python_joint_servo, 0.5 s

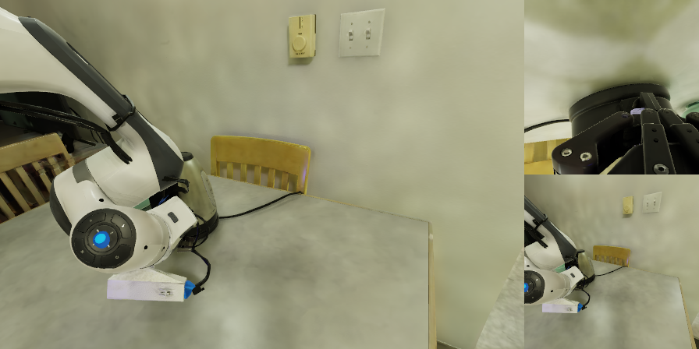R joints -23 31 12 -127 107 147 -141, 582 -17 44, 56 50 -66, -50 84 21, 0. Camera 279 -473 460, 76 46 -45, 48 -87 -8
arm.servo_j([-0.398, 0.548, 0.215, -2.214, 1.860, 2.561, -2.467])
arm.gripper.move(0.000)

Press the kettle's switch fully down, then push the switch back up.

arm.servo_j([-0.380, 0.558, 0.206, -2.206, 1.903, 2.582, -2.513])
